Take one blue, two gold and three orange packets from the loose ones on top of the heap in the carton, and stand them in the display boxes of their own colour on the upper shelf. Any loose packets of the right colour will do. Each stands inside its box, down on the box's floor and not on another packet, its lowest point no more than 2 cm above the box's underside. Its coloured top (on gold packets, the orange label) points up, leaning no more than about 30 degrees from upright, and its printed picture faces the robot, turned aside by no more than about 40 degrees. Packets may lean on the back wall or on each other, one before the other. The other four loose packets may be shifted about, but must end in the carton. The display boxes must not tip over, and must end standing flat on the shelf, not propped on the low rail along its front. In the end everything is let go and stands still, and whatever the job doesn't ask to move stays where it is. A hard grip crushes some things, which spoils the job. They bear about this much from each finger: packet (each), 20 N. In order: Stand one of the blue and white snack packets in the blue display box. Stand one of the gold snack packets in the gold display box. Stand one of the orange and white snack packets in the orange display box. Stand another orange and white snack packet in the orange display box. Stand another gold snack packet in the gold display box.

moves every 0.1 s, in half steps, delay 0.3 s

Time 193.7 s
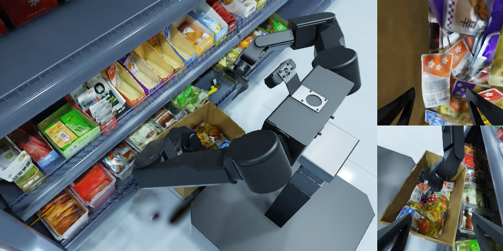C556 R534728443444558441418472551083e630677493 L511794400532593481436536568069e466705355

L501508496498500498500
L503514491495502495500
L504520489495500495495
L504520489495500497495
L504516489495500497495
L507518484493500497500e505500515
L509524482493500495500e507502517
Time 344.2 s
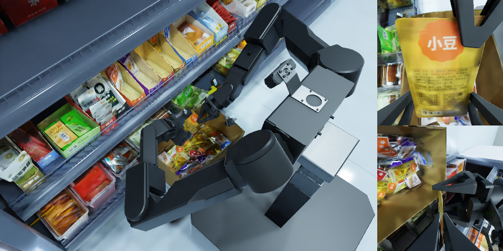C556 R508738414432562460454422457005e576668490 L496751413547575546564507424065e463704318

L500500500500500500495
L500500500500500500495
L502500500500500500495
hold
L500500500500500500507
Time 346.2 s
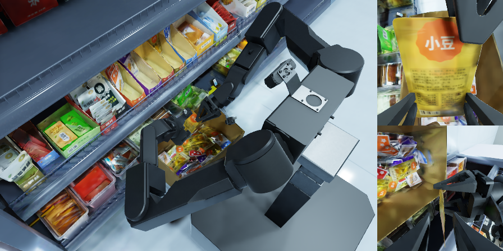C556 R510736418431562462453422458031e579668491 L496751413547575546564507424056e463704318

R524482512448520495511 L525462538536512498500
R519480517451520497516 L524464534534512498500
R517478517451520497511 L521464539536512500500
R520482521451520497515 L523464537536512498500
R520480519451520497510 L523464537536512498500
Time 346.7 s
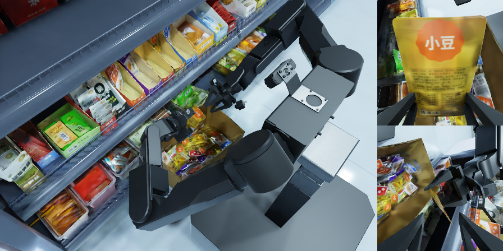C556 R518726423427547450449414495050e601668496 L499746420552562559558526422056e466708318

R518482521450520495515 L523464537536512498500
R519480517451518497511 L523464537534512498500
R518482519453520496516 L523466537534510498500
R520482519453520496511 L523464537534510498500
R515486503471510499507 L516482520520506498500
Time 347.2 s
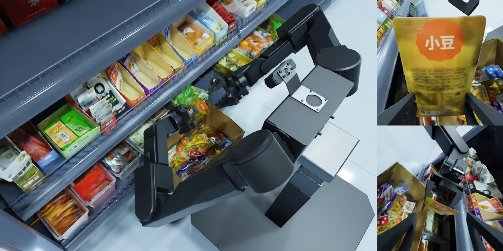C556 R522720428419525447450424542071e615673496 L504739429560541569550549428056e469713321

R511494492490500500500 L505494507
R504494489
R503496491
R501496492
R501496492
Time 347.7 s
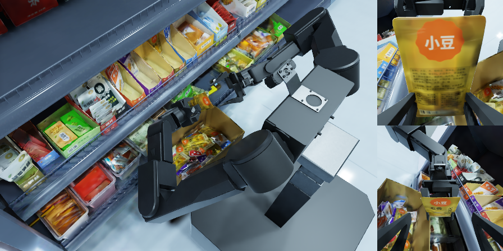C556 R524717432414513451454439564083e622675495 L508733434564527572547561436056e470716325

R503498491
R503498491
R501500496
hold
hold
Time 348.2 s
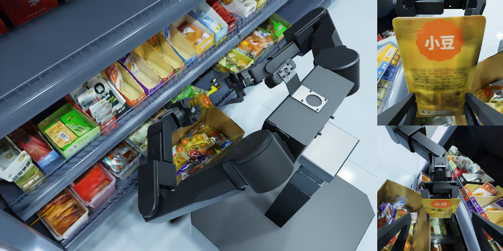C556 R525717431414513451454439565083e621676495 L508733434564527572547561436056e470716325

hold
R484502491
R471502483
R473502483
R476504488
R477508496
R476506490
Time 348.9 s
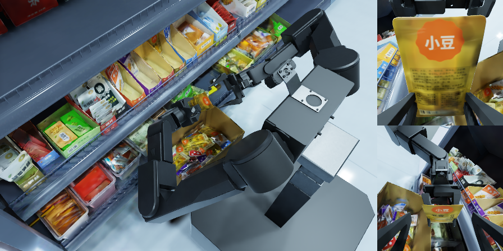C556 R522716428415512449453439564083e619677495 L508733434564527572547561436056e470716325

R479506498
R483510505
R481512505
R478512502
R478510500
